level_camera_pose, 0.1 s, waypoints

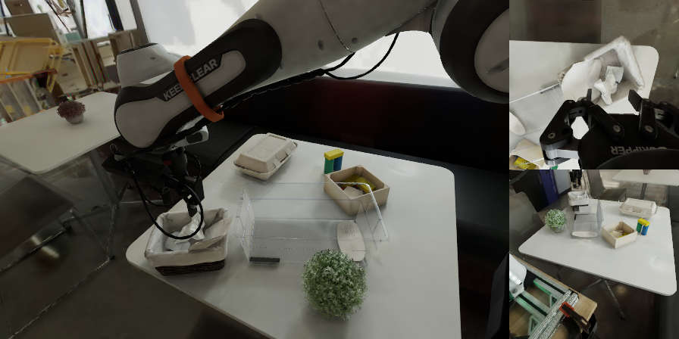R -199 422 483, -1 100 -2, -88 0 47, 70. Camera 573, -4 56 83, 100 7 0
R450605371499600498412500547070

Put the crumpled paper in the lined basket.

R451603371501600500412501547071
